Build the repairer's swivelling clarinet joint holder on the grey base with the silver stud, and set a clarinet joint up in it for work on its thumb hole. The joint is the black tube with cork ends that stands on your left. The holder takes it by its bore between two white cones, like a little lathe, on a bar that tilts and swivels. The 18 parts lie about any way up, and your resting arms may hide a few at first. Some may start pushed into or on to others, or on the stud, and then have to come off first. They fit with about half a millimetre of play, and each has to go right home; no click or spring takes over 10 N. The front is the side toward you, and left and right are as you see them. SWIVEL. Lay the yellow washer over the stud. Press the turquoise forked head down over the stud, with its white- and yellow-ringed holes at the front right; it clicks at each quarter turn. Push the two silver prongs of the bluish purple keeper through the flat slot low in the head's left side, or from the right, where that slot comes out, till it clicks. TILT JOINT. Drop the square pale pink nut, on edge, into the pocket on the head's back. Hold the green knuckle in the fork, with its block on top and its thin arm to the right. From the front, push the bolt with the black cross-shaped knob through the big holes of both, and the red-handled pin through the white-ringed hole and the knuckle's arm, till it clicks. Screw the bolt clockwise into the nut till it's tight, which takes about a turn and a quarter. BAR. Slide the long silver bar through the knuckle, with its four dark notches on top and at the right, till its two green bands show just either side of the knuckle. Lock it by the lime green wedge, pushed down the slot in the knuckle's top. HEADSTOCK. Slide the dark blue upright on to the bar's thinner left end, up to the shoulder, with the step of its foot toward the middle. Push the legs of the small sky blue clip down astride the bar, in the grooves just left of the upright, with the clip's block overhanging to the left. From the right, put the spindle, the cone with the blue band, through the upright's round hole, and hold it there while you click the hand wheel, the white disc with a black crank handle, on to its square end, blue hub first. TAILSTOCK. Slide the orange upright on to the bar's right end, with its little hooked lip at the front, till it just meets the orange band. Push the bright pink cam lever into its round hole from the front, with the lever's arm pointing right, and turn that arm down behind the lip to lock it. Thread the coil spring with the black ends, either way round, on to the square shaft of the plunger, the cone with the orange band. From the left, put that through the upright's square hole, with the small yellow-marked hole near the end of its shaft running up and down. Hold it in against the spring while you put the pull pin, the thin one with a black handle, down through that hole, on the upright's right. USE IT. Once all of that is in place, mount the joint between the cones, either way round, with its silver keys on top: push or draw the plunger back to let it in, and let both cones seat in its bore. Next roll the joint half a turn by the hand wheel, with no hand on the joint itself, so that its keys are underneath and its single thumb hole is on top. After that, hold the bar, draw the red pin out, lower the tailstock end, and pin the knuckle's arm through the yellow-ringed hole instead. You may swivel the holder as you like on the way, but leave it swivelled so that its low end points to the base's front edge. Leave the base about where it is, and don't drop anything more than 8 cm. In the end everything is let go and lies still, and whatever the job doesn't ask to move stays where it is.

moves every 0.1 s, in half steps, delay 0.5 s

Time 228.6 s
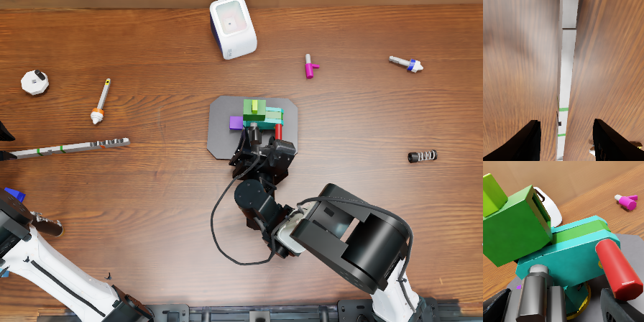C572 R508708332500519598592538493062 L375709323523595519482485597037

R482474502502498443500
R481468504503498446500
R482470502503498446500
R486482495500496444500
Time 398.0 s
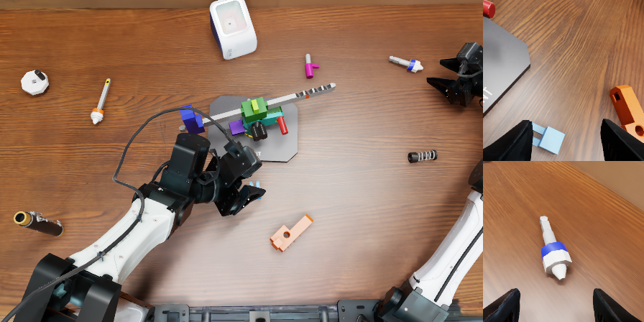C572 R613716376435547559560485578051 L507703303576561523547472417048

L503532502472452527500
L498542499474450528500
L497548498474448531500
L495546497479448531500
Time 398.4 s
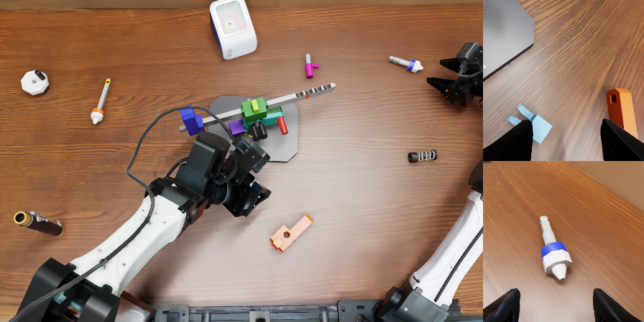C572 R613716376435547559560485578051 L509704302565573522564463432048

L494540498483446532500
L491538499487444533500
L488534499492444533500
L488530499499444533500
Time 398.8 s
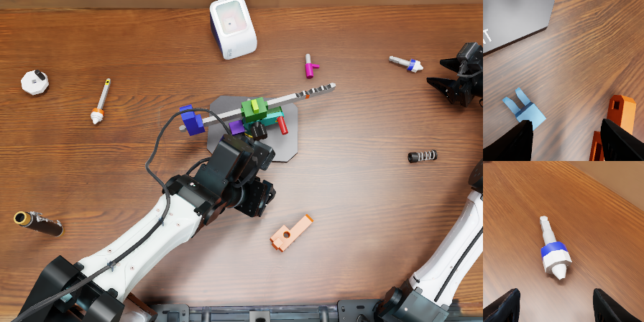C572 R613716376435547559560485578051 L510706300551583523580464452048

L488526499505442532500
L487520501510442531500
L486514503516442530500
L488508504524444529500
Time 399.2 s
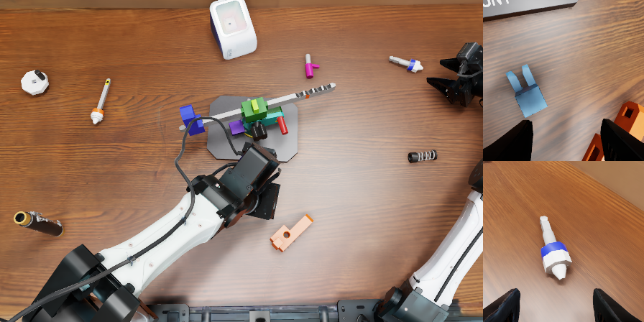C572 R613716376435547559560485578051 L511710298533591524593473474048

L489502505530446528500
L489498505532452524500
L492494509532456520500
L490498510527468514500
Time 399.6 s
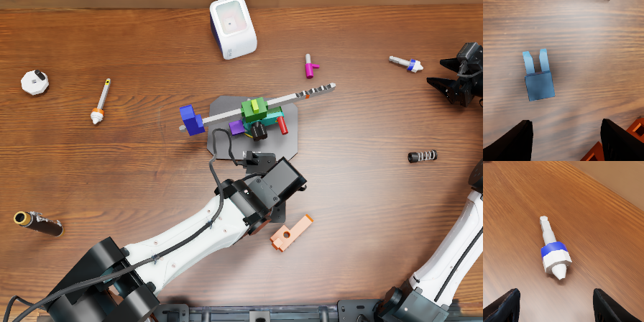C572 R613716376435547559560485578051 L511712296513595529599487498048

L492502512519480511500
L490506508512488511500
L492510504508494510500
L493512500505496511500
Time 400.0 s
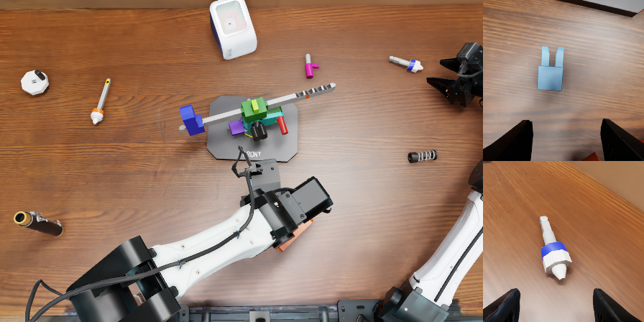C572 R613716376435547559560485578051 L511711295495592540598497519048

L493514500505498511500
L496510499503498509500
L497504501
hold
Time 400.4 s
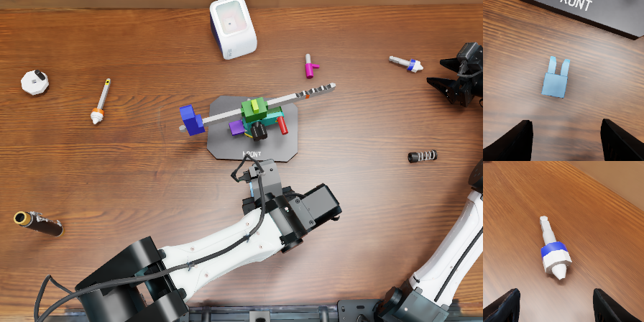C572 R613716376435547559560485578051 L511709296490588546596496529048

hold
hold
hold
hold
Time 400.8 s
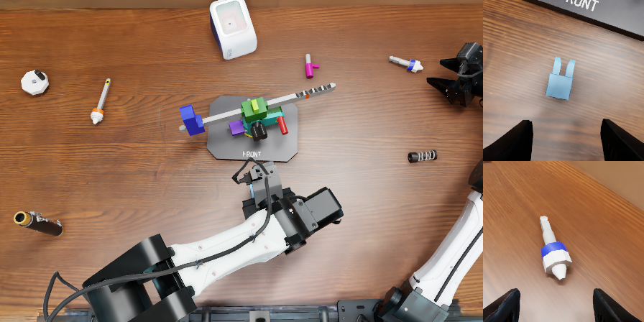C572 R613716376435547559560485578051 L510711296485587547595500530048

L493516507498512499500
L484528516498522499500
L473544515498534503500
L456544511494536508500
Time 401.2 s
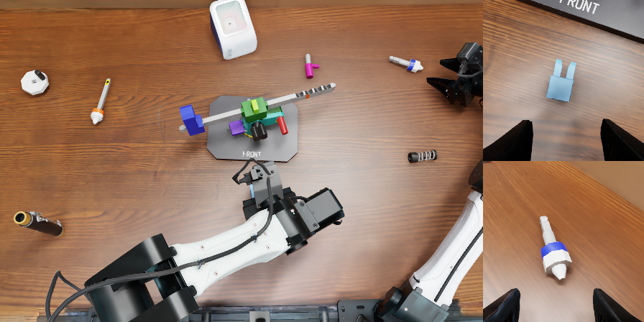C572 R613716376435547559560485578051 L510711296484586548595500530048

L466526503494530505500
L477518501495522504500
L487518505496514502500
L484520506497508501500
L482524505494504501500
